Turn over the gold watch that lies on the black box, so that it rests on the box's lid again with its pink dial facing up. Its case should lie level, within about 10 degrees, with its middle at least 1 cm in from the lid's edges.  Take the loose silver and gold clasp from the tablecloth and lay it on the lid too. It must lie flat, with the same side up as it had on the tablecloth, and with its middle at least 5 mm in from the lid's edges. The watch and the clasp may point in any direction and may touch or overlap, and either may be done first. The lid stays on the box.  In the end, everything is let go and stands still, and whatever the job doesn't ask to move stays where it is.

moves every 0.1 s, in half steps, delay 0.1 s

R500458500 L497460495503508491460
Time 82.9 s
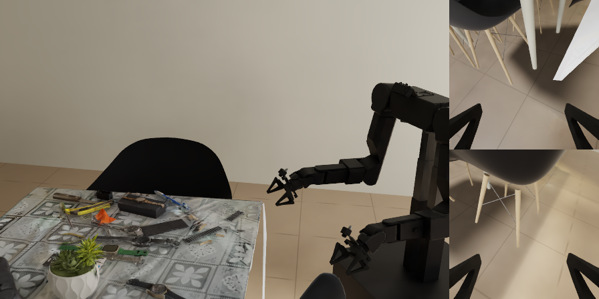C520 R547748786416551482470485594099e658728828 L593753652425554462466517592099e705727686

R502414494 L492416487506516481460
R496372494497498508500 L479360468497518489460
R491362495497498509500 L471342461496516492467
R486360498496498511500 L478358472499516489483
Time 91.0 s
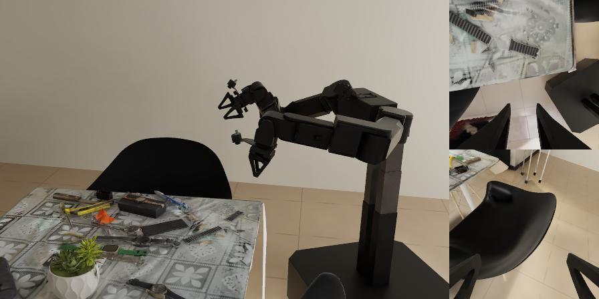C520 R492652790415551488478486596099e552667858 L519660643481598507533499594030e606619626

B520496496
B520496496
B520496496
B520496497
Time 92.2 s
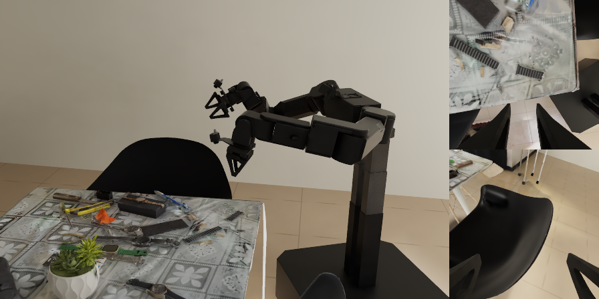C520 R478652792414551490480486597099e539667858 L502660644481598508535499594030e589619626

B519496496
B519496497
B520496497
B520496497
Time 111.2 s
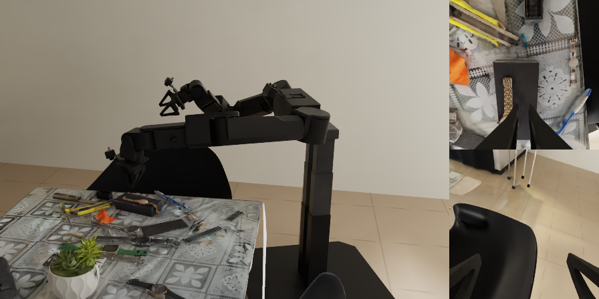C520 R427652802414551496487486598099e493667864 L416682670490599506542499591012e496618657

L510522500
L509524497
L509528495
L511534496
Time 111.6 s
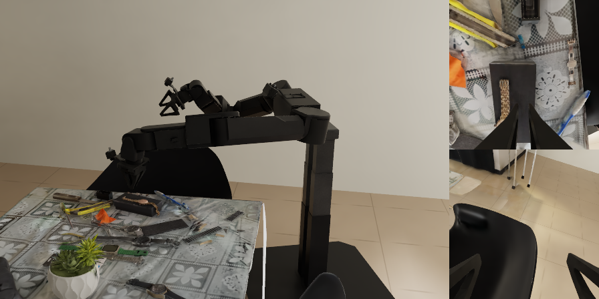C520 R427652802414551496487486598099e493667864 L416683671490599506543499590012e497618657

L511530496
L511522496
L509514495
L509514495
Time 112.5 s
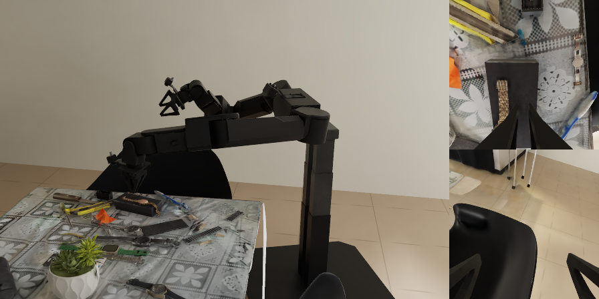C520 R427652802414551496487486598099e493667864 L417687670491599505543499590012e496619657

L502502500
hold
hold
hold
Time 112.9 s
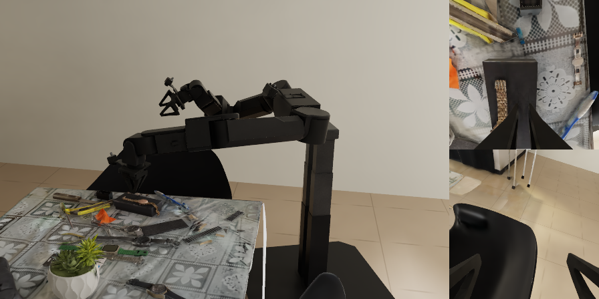C520 R427652802414551496487486598099e493667864 L417687670491600505543499590012e496619657

hold
L500508500
L500516500
L500516500
L500516500
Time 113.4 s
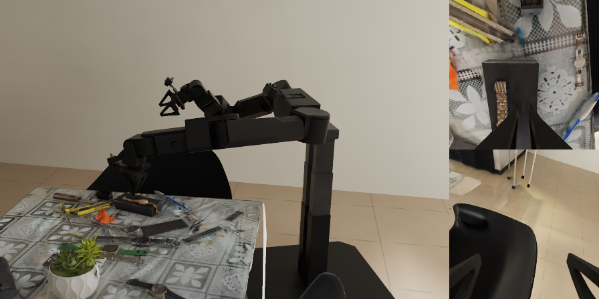C520 R427652802414551496487486598099e493667864 L417689670491600505543499590012e496620657

L498512500
L498512500
L498512500
L498512500
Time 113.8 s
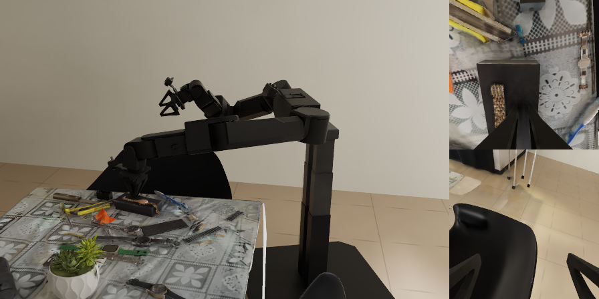C520 R427652802414551496487486598099e493667864 L418691670492600505543499590012e496621657

L498510500
L500508500
L500508500
L500508500
L500508500
L500508500
L500508500
L500508500
L505508497
L509508493
L514508488
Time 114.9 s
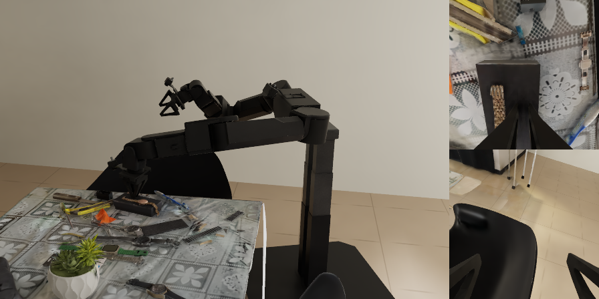C520 R427652802414551496487486598099e493667864 L417691670491599505543499590012e496621656

L519508485
L518508487
L518508487
L520508485
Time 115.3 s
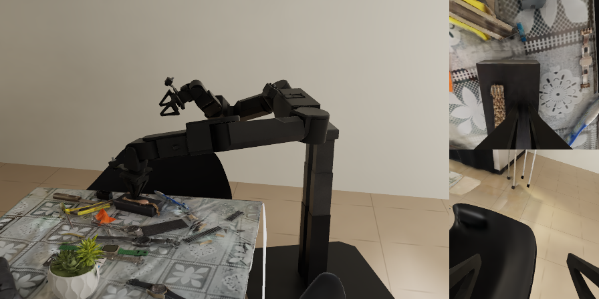C520 R427652803414551496487486598099e493667864 L418691669490599506543499590012e497621655

L516508486
L512508490
L509508493
L509508493
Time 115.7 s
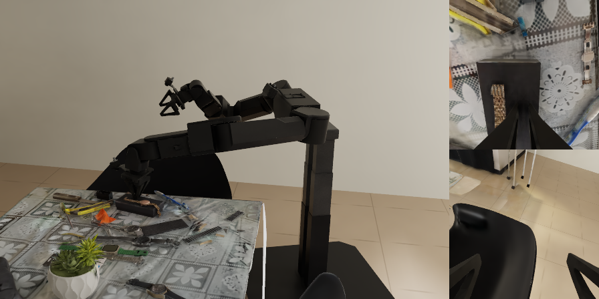C520 R427652803414551496487486598099e493667864 L419691668490599506543499590012e498621653

L509508493
L509508493
L509508493
L509508493
L509484495
L509460495
L499444504500498500500
L490430515501494504500
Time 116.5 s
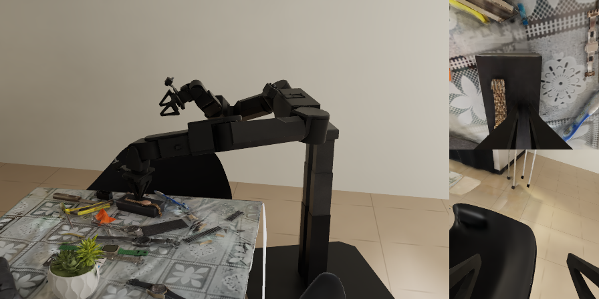C520 R427652803414551496487486598099e493667864 L422690667494600503543499590012e499620653

L483442544501494504523
L481460570502494502523
L480474596502496500512
L478474606502496502500
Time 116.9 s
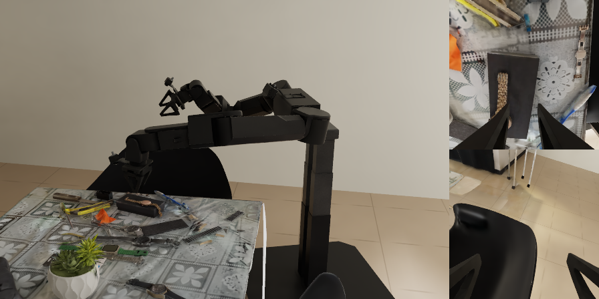C520 R427652802414551496487486598099e493667864 L421685670495600501534501594034e498616655

L484472577
L485484569504500503500
L484498566504492503500
L485496558
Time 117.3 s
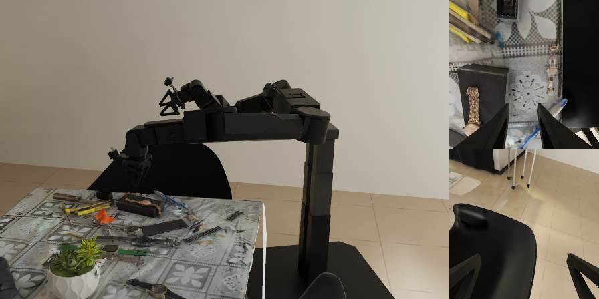C520 R427652802414551496487486598099e493667864 L418685682495600500529502596034e494616662

L490510555504502501500
L492518541506498501500
L492520541504496499500
L492510537
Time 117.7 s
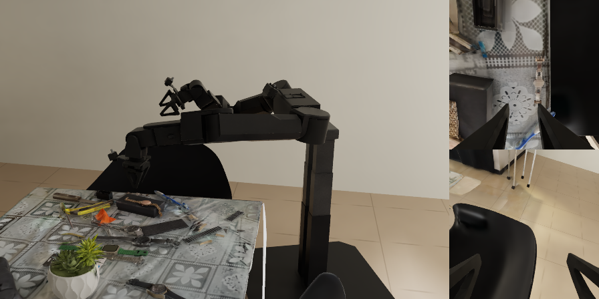C520 R427652803414551496487486598099e493667864 L417690688496600500527501596034e492618666

L489502531
L487502518503498505500
L490504515504496503500
L492502515
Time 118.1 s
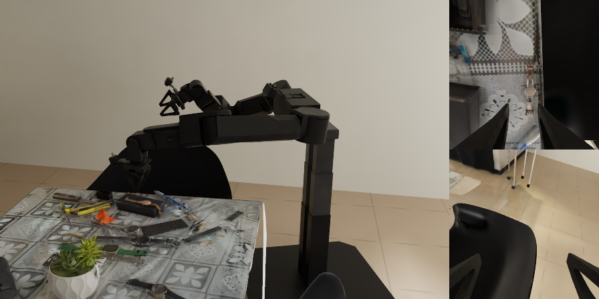C520 R427652803414551496487486598099e493667864 L417694691496600500526501596034e490620668

L489500517
L487500516
L487500516
L490494513
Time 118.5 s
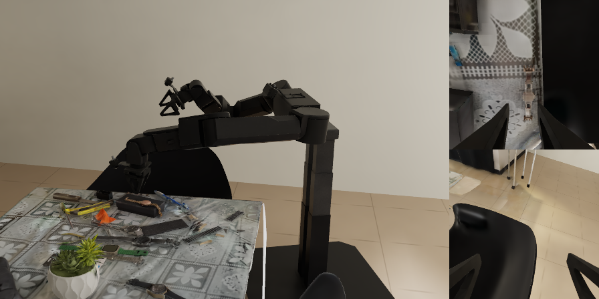C520 R427652803414551496487486598099e493667864 L417697692497600500526501597034e489622668

L490488511
L488486510
L490486511
L490486511
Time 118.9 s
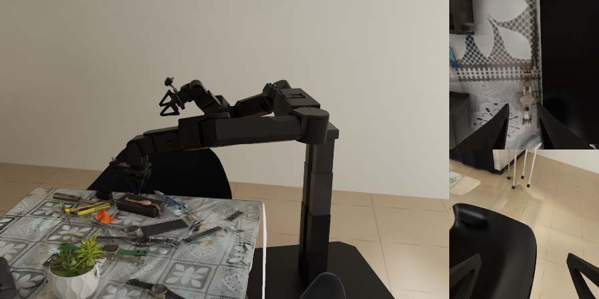C520 R427652803414551496487486598099e493667864 L417697692497600500526501597034e489622669

L491486509
L493490507
L495490503
L497492504
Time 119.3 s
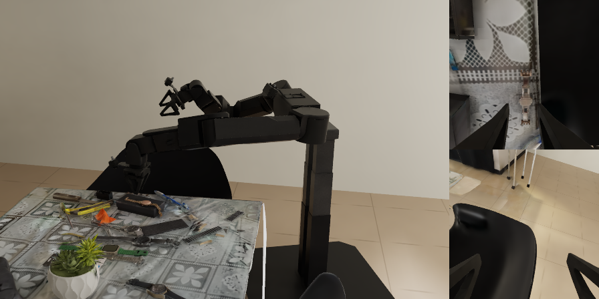C520 R427652803414551496487486598099e493667864 L417697693496600501525500597034e489622669

L498492502
L498496502
hold
hold
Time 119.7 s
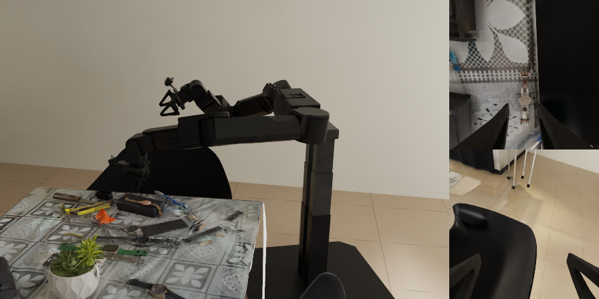C520 R427652803414551496487486598099e493667864 L416696693496600501525500597034e489622669

hold
L502510502500498500492
L502516502500498500492
L503518505500502498495
L505522505
L506528503
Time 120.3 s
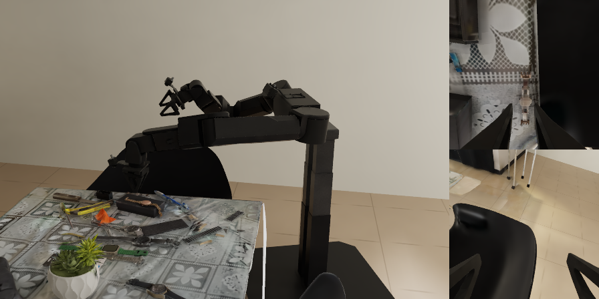C520 R427652803414551496487486598099e493667864 L416696694495600501525500597026e489622669

L506528499
L504526499
L504524499
L505520497
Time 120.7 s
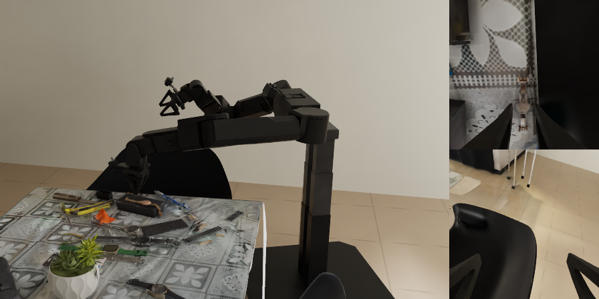C520 R427652803414551496487486598099e493667864 L416699694495600502525500597026e488623670

L505518497
L505514497
L505514497
L505514497
L505514497
L502512498
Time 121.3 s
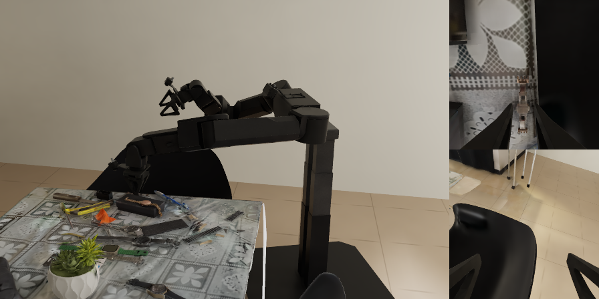C520 R427652803414551496487486598099e493667864 L416700694495600502525499597026e488624670

L502508498
L502508498500500500491
L502508498500500500491
L504508499500500498486
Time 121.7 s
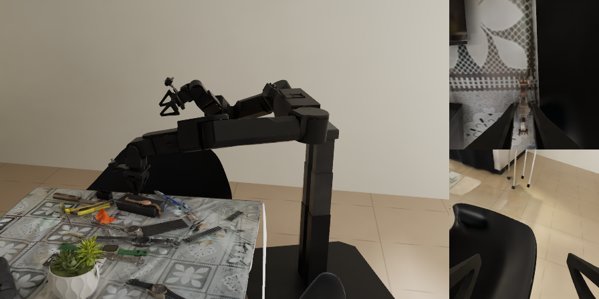C520 R427652802414551496487486598099e493667864 L416700694495600502525499597019e488624670

L504508499500500498491
L504508501
L506508501
L504508501
L504482501500502498504
L504456499
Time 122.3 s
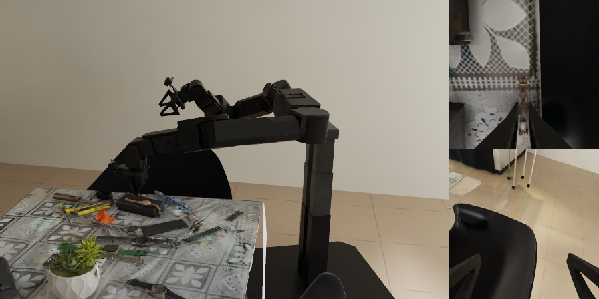C520 R427652802414551496487486598099e493667864 L416700693495600502524500597012e489623669

L502422488500506502500
L497390481501510506500
L498406449501508506500
L503440430503508505500
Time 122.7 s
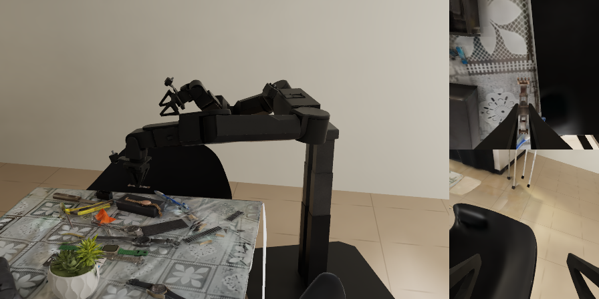C520 R427652802414551496487486598099e493667864 L418689692497600501531500595012e491619667

L505468430501504504500
L503478430499502504500
L502482436499504504500
L499484437499502506500
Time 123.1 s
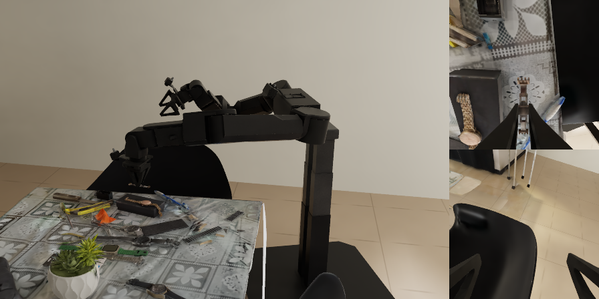C520 R427652802414551496487486598099e493667864 L420686682498600503539498592012e495617661

L499486439
L500488449499498504500
L498494461
L497498467500500502500
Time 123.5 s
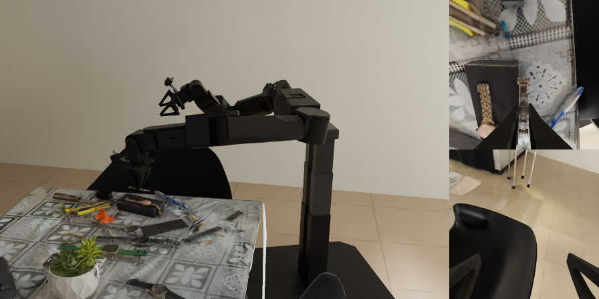C520 R427652802414551496487486598099e493667864 L421686674497600503541498591012e497617657

L498502471
L497500469
L497496469497498504500
L497496469
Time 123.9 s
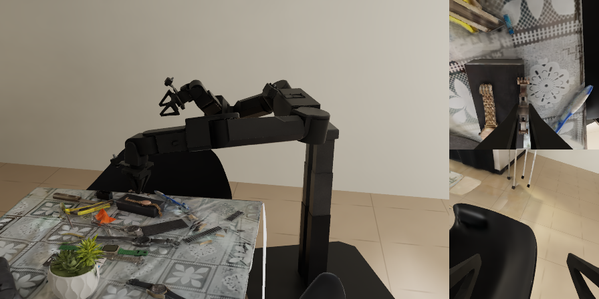C520 R427652802414551496487486598099e493667864 L421689672497600503543498590012e497619656

L498496473
L497494477
L497490481
L496488483
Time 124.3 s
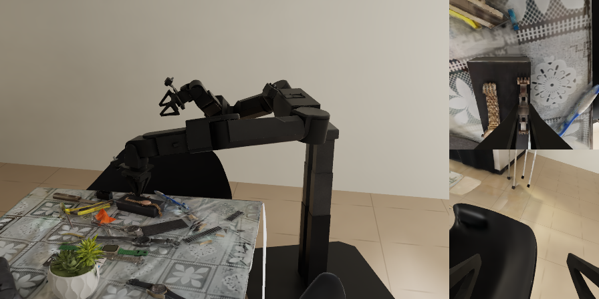C520 R427652802414551496487486598099e493667864 L421690670497600503544498590012e497620656

L494488483
L496488483
L496488483
L496488485
L495490491
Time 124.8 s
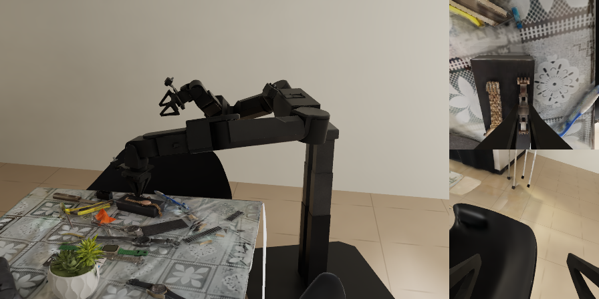C520 R427652802414551496487486598099e493667864 L421690669497600503543499590012e497620655

L496490497
L498492500
L500494500
hold
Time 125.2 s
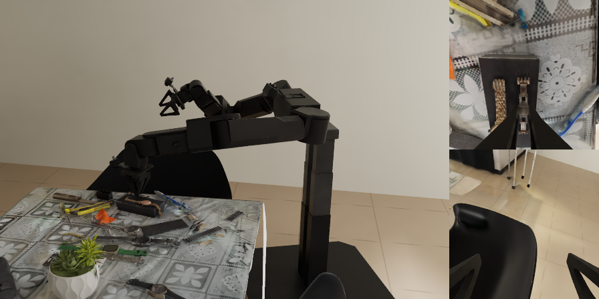C520 R427652802414551496487486598099e493667864 L421689668496600503542499591012e497619655

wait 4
L500504500500504500500
L500508500
L498512500
L500516500
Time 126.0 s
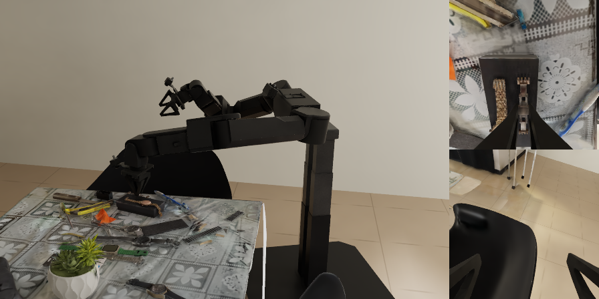C520 R427652802414551496487486598099e493667864 L421688668495600503544500590012e498619655

L500516498
L500518498
L500518498
L500516498
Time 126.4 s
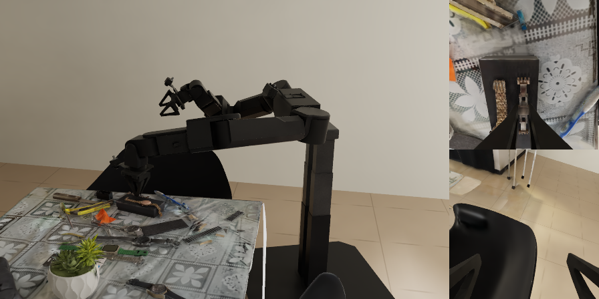C520 R427652802414551496487486598099e493667864 L421689668495600503544500590012e497619655

L500512500
L500512500
L500512500
L500510502
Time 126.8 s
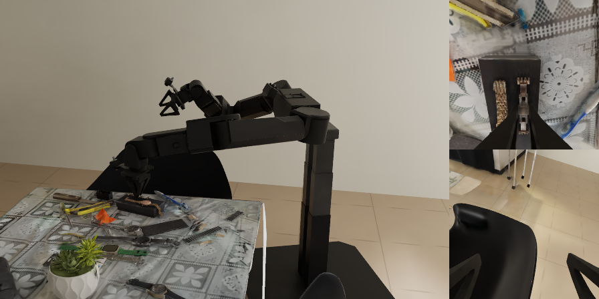C520 R427652802414551496487486598099e493667864 L421690667495600503544500590012e497620655

L500504502
hold
L500500502500500500514
L500500502500500500510
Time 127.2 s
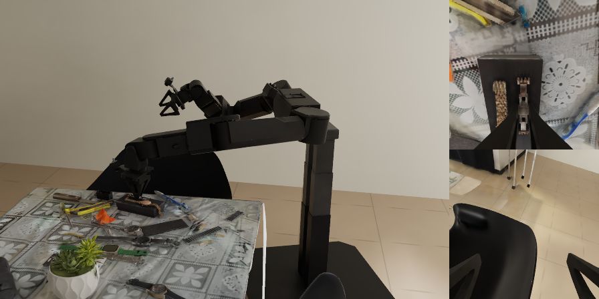C520 R427652802414551496487486598099e493667864 L421691667496600503543499590014e497620655

L500500502500502500506
hold
hold
hold
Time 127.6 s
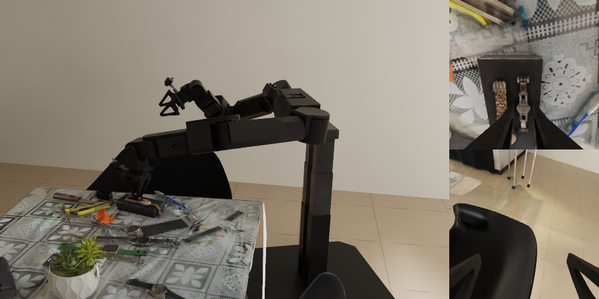C520 R427652802414551496487486598099e493667864 L421691667496600503544499590022e497620655

L500486502
L500472502
L504432501505500509500
L506396499509500518500
L521384495513502522500
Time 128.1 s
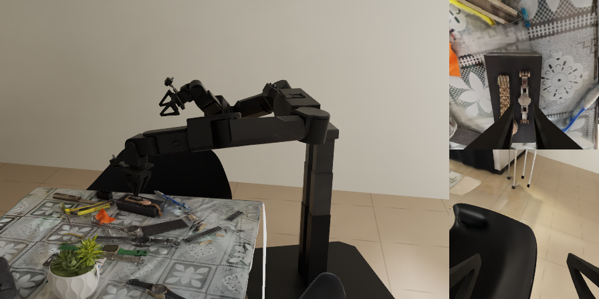C520 R427652802414551496487486598099e493667864 L421684667494600502543501590022e499617654

L530398490515502522500
L526446500510504512500
L515478510506504503500
L506498517
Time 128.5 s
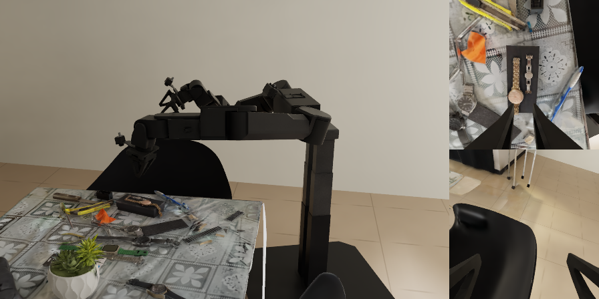C520 R427652802414551496487486598099e493667864 L424668663482598507542501591022e509609645

L504498517
L504498517
L504498517
L502498512
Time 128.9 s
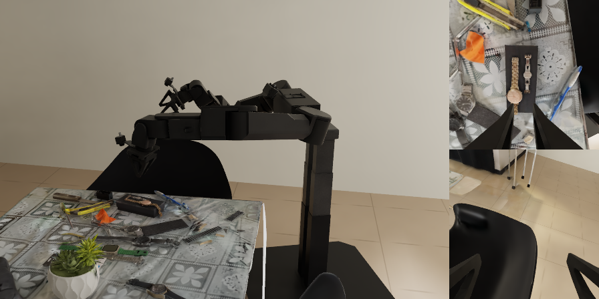C520 R427652802414551496487486598099e493667864 L425669664482598508543500590022e509609645

L501498508
L501498504
hold
hold
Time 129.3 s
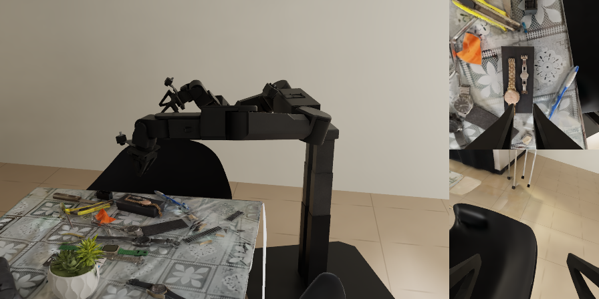C520 R427652802414551496487486598099e493667864 L425668665482598509543499590022e509609645

hold
hold
hold
hold
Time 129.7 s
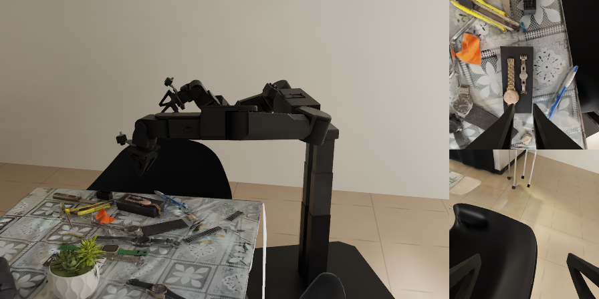C520 R427652802414551496487486598099e493667864 L425668665483598509544499590022e509609645

hold
hold
hold
hold
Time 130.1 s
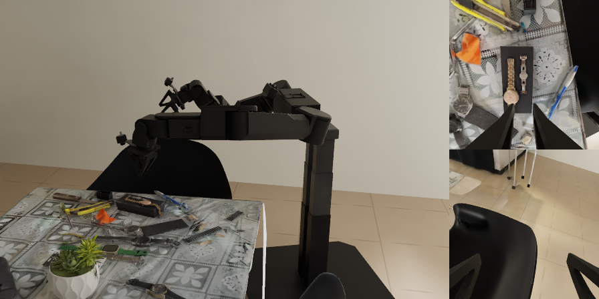C520 R427652802414551496487486598099e493667864 L425668665483598509544499590022e509609645

hold
hold
hold
hold
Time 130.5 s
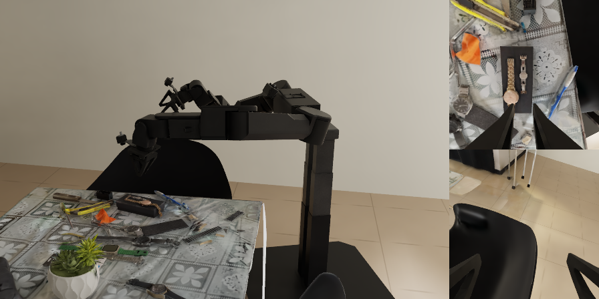C520 R427652802414551496487486598099e493667864 L425668665483598509544499590022e509609645

done
